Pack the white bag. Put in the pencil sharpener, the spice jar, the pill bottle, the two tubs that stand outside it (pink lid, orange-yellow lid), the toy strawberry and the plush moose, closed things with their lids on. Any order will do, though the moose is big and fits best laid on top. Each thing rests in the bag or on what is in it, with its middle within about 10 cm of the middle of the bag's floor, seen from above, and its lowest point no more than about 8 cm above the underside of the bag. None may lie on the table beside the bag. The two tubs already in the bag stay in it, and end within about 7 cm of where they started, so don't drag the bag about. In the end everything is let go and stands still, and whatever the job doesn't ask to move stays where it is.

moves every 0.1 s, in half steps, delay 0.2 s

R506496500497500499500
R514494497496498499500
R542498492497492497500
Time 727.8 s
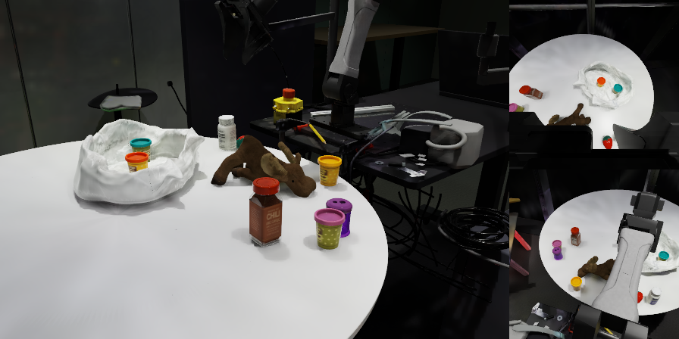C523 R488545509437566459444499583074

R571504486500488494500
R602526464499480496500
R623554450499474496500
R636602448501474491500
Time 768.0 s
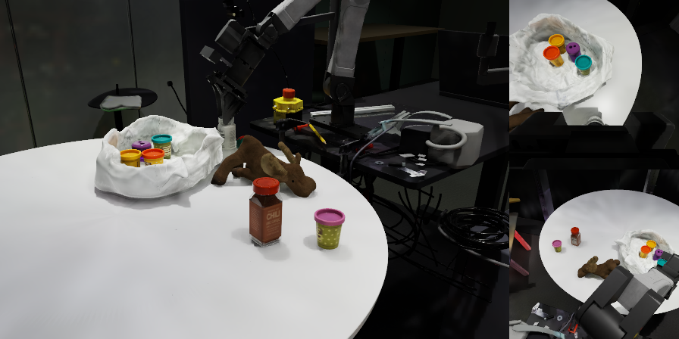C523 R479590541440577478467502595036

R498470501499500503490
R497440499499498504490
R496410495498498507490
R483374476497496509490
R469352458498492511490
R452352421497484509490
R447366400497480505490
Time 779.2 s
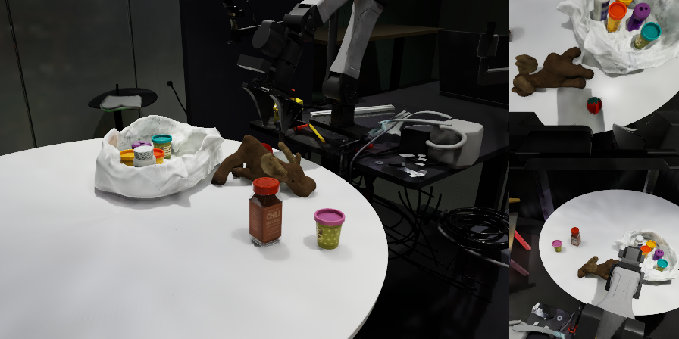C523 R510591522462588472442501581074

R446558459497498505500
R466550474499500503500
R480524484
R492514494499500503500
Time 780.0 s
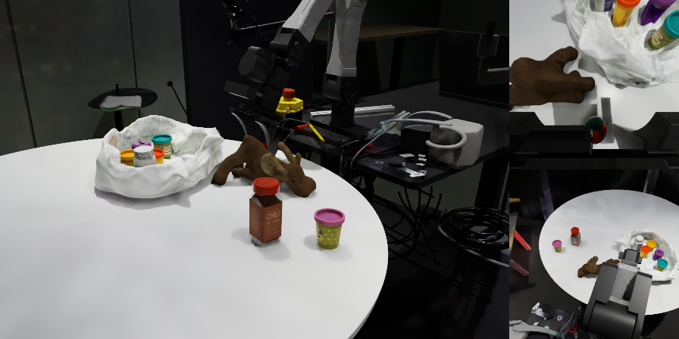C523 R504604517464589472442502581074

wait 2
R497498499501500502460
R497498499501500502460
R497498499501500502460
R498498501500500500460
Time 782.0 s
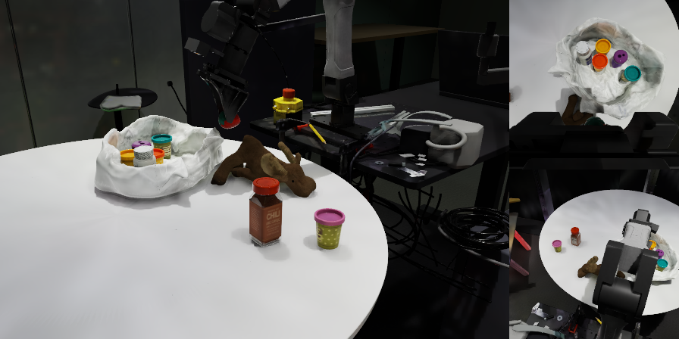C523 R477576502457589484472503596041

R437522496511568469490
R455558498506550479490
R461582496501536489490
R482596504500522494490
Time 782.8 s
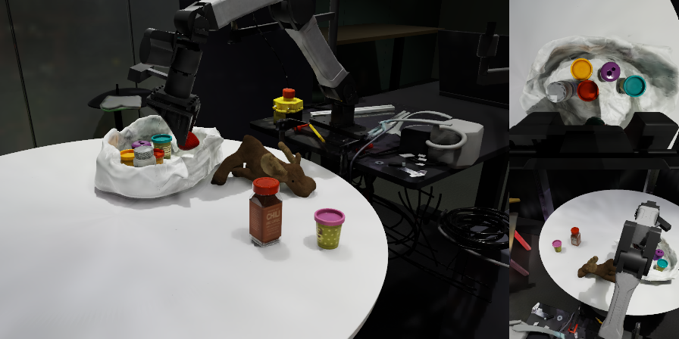C523 R460593496468595502511501599041

R492554509500504500490
R495534510500504500490
R498524511501504497490
R498518511
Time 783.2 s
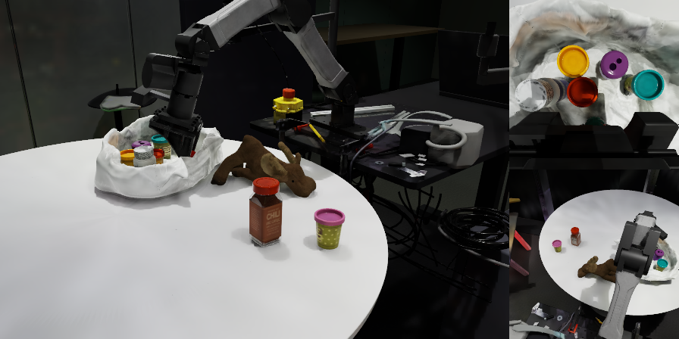C523 R461601496469595503512500599041

R500518513
R499516511
R501516510
R501514510
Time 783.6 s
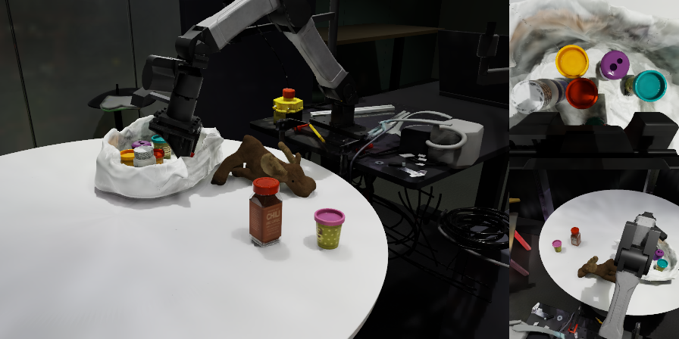C523 R460602496468595503512500599041

R501514510
R501514510
R503510508
R503504503
R503502503
R503502503499500498514
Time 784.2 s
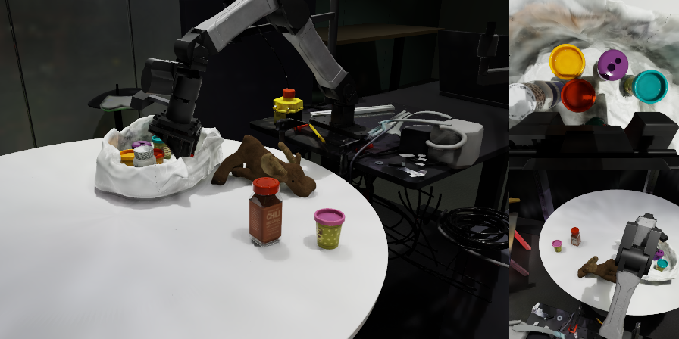C523 R460603497469595504513500599041

R503502503499500498514
R503502503499500498514
R504502499
R503500497
R503498495
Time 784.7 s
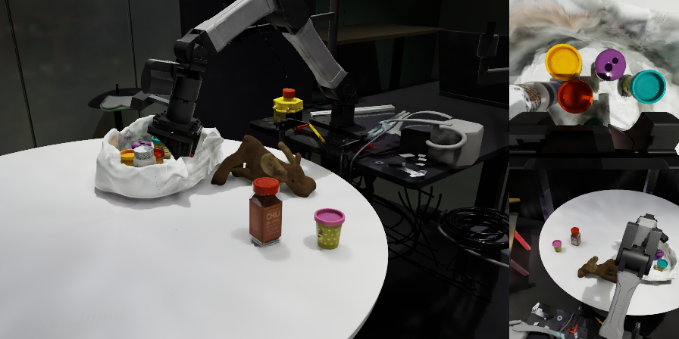C523 R460604498470595505514499599055

R503498495
R504486494
R506472492
R508436491
R510402492501498502500
R523362473500486506511
R537334454498476511511
R571324423496458514514
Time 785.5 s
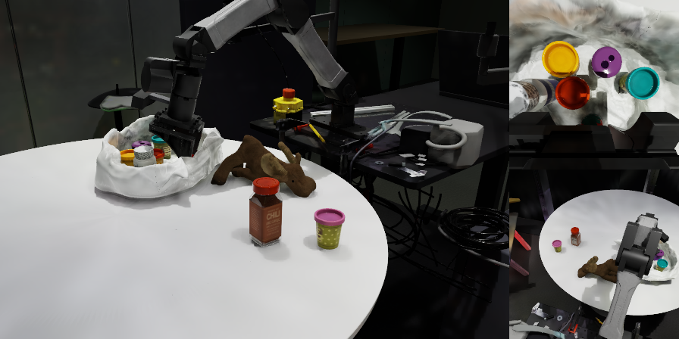C523 R462599499473596507514497599059

R596322404495444516506
R606358384492432522505
R607398373489428525500
R608432377489428523500
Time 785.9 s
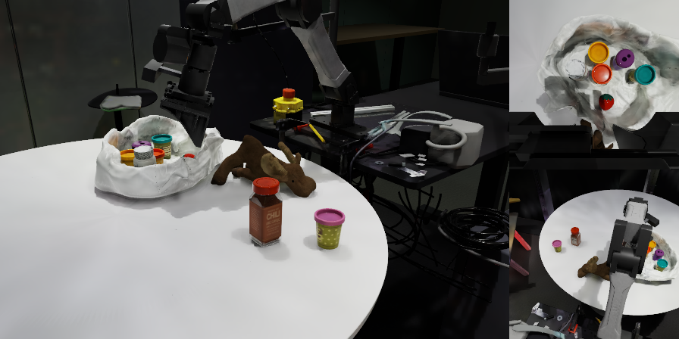C523 R474581483468595498491499600074

R610454381490428520500
R608462381489428518500
R606458376486428520500
R606456371483426518500
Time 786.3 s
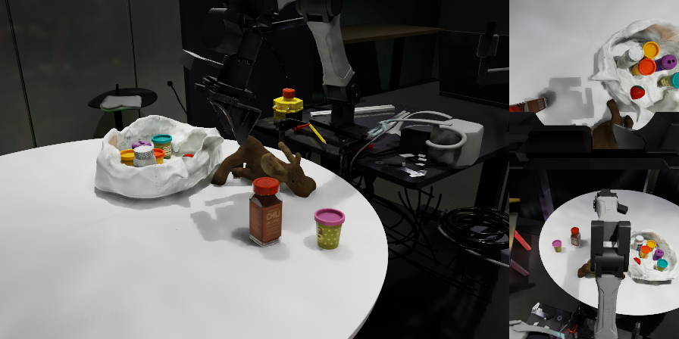C523 R494578464466593484456499590074

R608458371482426517500
R608458364480426515500
R606460357477426514500
R599482361477432514500
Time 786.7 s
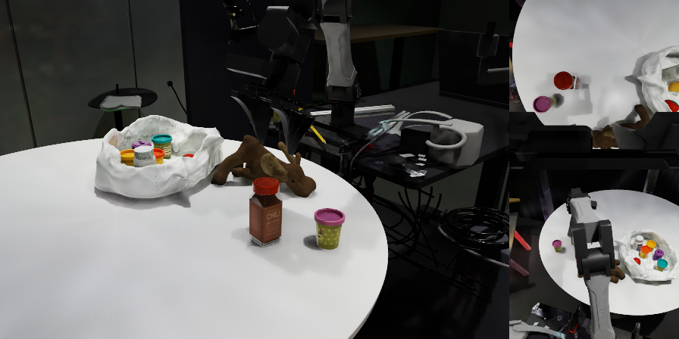C523 R513577446470590468427500568074

R594502373479436511500
R569528405484452510500
R546544430487464506500
R522530459491478505500
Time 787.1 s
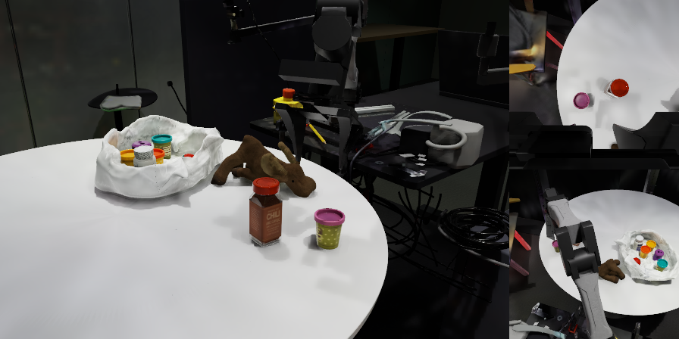C523 R530581429480587455409501542074

R508520480495486504500
R503508491497490505500
R501500491497492503500
R501498491497492503500
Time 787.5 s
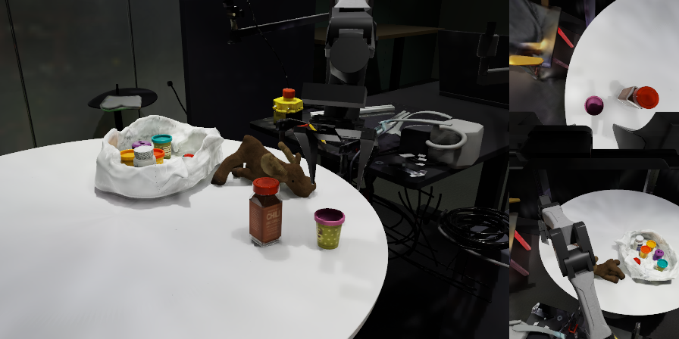C523 R533586425483586453407501536074

R501496491497494503500
R502498493497494503500
R502498493497494503500
R501498496499494503500
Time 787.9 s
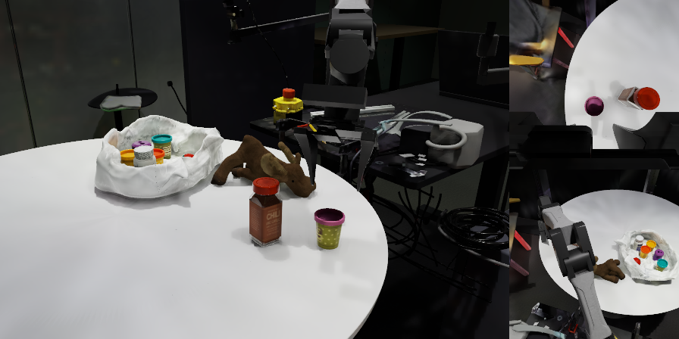C523 R533586425483586452407501535074

R501494496
R501494496
R501494496
R501494496
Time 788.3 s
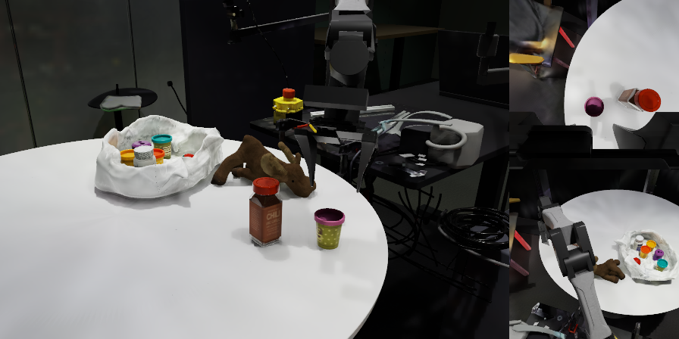C523 R533586425483586452406500533074

R501494496
R501494496
R499494496
R499494496
R501494496
R499494496
R499496498
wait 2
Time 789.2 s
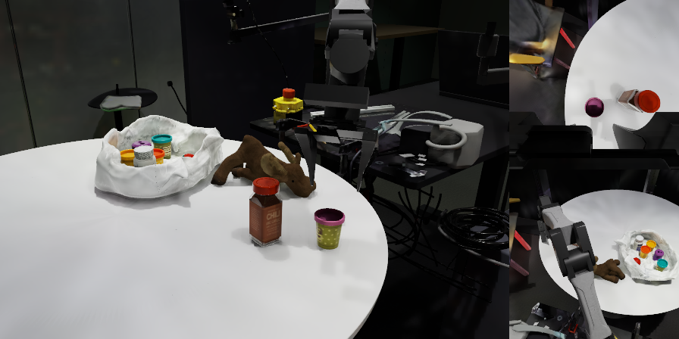C523 R532586424483586451406500533074

hold
R497512492
R494522483
R486546458
R480566441
R483566449
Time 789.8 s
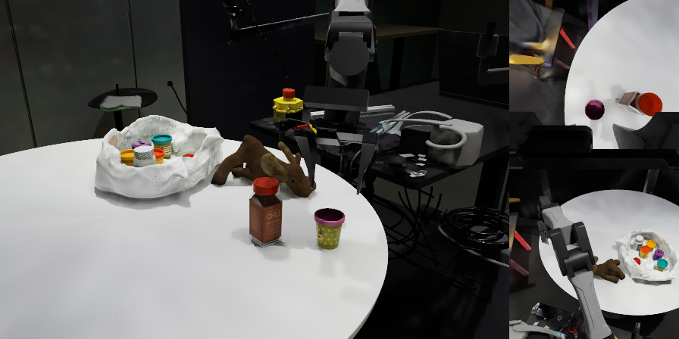C523 R532588421483585451406500533074

R490560470500500500500
R494534494
R494510494498500501500
R492502496
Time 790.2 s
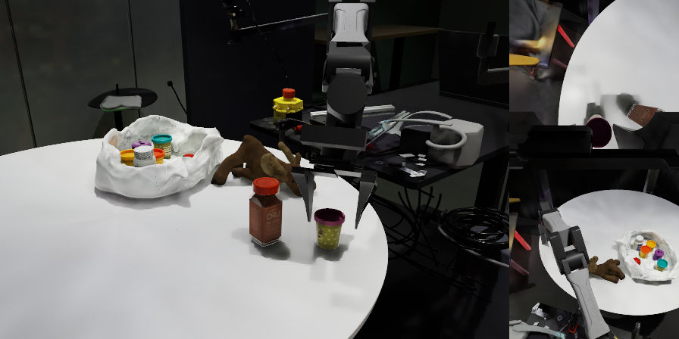C523 R531599415484586452406500533074

R494504500
R494504500
R494504500
R494504500
R494504500
R494504500
R494504500
R496504501
R496504501
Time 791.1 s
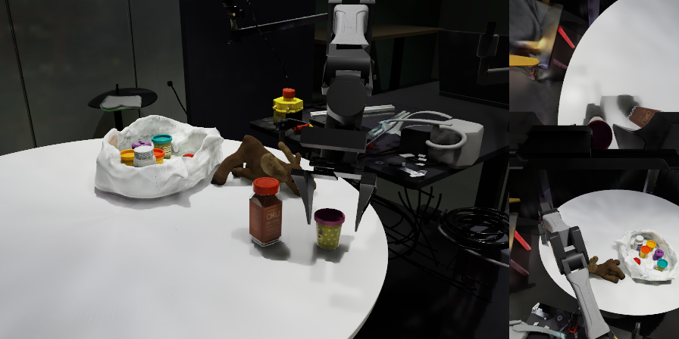C523 R530599414484586451405501533074

R499504503
R501504504
R501504504
R501504504
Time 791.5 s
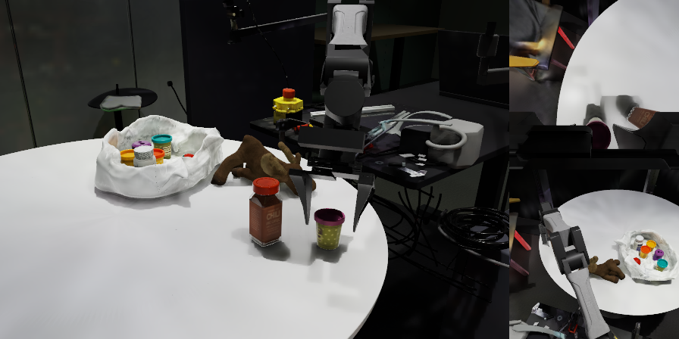C523 R530599414483585451406501533074

R501504504
R501504504
R501504504
R501504504
R501504504
R501504504
R501504504
R501504504
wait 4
R502498499500500500460
R502498499500500500460
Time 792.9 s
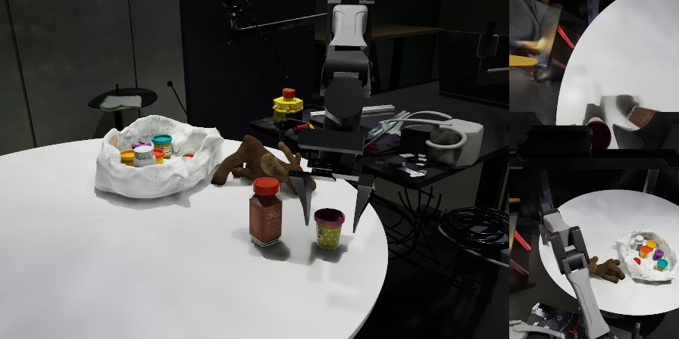C523 R530600414483586451406500533074

R500498500500500500460
R500498500500500500460
R500498500500500500460
R500498500500500500460
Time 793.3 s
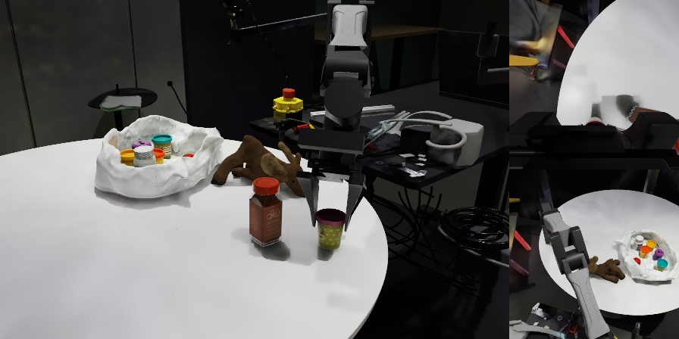C523 R530600414484586451406501533047

R497480503498502501490
R492464507496504501490
R474436534498514501490
R456408563500524500490
R426370601502538499490
R402330617496550501490
